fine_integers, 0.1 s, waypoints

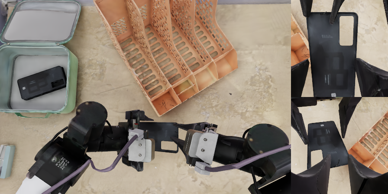R 276 -59 223, 27 89 -37, 96 -24 12, 29. L 263 0 176, -2 -90 -43, -100 2 1, 76. Camera 299 1 713, 13 2 -99, -1 -100 -2
27584,-5867,22305,-16657,-14208,-12522,2856,26287,-20,17613,15159,-15405,9463,7591

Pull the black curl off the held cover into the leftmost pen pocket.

27579,-5872,22286,-16706,-14171,-12517,0,26273,-26,17622,15141,-15371,9517,6020
